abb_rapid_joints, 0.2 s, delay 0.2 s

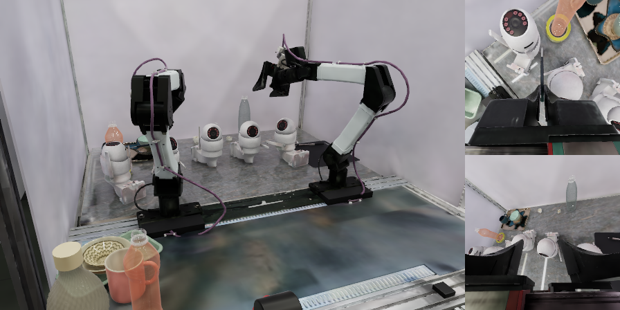R joints 25 62 60 -15 7 25, 334 -152 317, 91 30 -28, 19 -91 -36, 86. L joints -21 64 61 -73 -41 -70, 213 316 192, 41 54 -74, 81 -58 2, 7. Camera -951 423 584, 88 -30 -37, -32 -95 0
T_ROB_R: MoveAbsJ [25.3,61.9,60.1,-14.8,6.9,24.5], vmax, fine, tool0;
T_ROB_R: g_MoveTo 86.0;
T_ROB_L: MoveAbsJ [-20.6,63.8,61.0,-72.7,-40.6,-70.2], vmax, fine, tool0;
T_ROB_L: g_MoveTo 6.7;

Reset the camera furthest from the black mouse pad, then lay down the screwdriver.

T_ROB_L: MoveAbsJ [-26.5,42.8,43.4,-59.2,-39.1,-49.7], vmax, fine, tool0;
T_ROB_L: g_MoveTo 0.0;
